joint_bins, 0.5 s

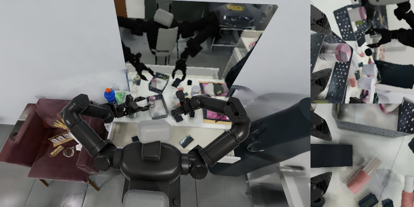R joints 37 -137 -35 -117 -145 34 -27, 442 -168 36, 31 15 -94, 43 -90 0, 69. L joints 44 136 9 -125 94 -36 7, 498 70 94, 61 -73 -31, -77 -64 0, 70. Camera -194 -28 1129, 55 3 -84, 7 -100 1

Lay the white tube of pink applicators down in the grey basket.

128 128 128 128 128 128 128 203 138 136 138 134 133 127 132 189
